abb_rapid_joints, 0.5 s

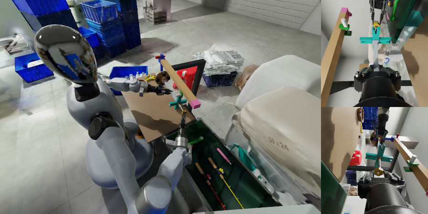R joints -122 -10 46 108 -28 15 47, 473 -200 609, 64 77 4, -7 1 100, 34. L joints 50 -40 5 -126 39 12 15, 511 19 617, 78 -62 -9, -10 2 -99, 18. Camera 75 -585 1304, 32 57 -76, 87 -49 0
T_ROB_R: MoveAbsJ [-122.2,-10.4,46.0,108.1,-27.6,14.6,47.2], vmax, fine, tool0;
T_ROB_R: g_MoveTo 33.9;
T_ROB_L: MoveAbsJ [50.4,-40.0,5.5,-126.3,39.4,11.8,14.8], vmax, fine, tool0;
T_ROB_L: g_MoveTo 18.0;

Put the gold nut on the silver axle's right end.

T_ROB_R: MoveAbsJ [-124.4,-13.7,47.4,110.5,-24.8,10.3,47.3], vmax, fine, tool0;
T_ROB_R: g_MoveTo 0.0;
T_ROB_L: g_MoveTo 0.0;
